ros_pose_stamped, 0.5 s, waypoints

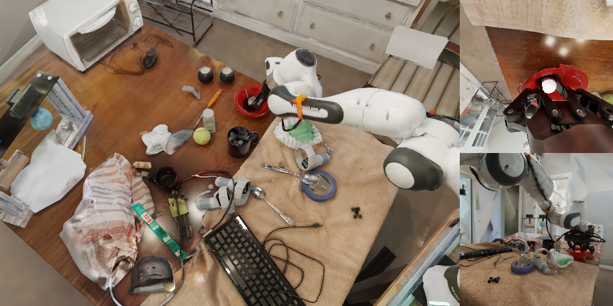R 874 -25 27, 39 14 -91, -33 95 0, 41. Camera 359 546 1046, 35 -30 -89, -65 -76 0
pose: {position: {x: 0.8740, y: -0.0245, z: 0.0275}, orientation: {x: -0.161, y: 0.964, z: 0.036, w: 0.208}}
gripper: {position: 0.0413}

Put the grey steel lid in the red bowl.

pose: {position: {x: 0.8731, y: -0.0169, z: 0.0243}, orientation: {x: -0.162, y: 0.967, z: 0.033, w: 0.195}}
gripper: {position: 0.0009}
